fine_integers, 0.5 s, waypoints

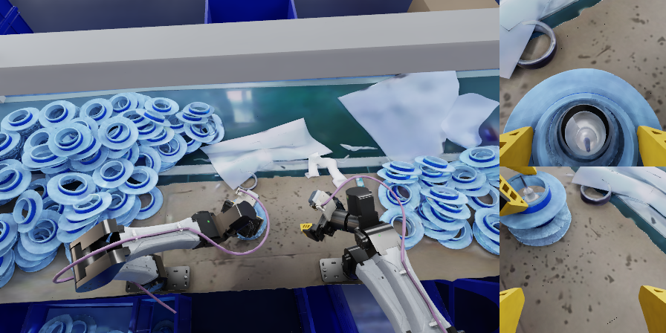R 156 -184 129, 44 65 -62, 82 -57 0, 89. L 182 17 91, 53 -38 -76, -57 -82 2, 77. Camera -117 0 956, 48 0 -88, -5 -100 -2
15619,-18395,12937,-22238,-11693,-10762,8863,18204,1746,9117,26337,-8141,9613,7667

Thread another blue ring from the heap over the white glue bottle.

15604,-18395,12924,-22219,-11707,-10737,8950,18227,1639,7428,26455,-8321,9328,6600
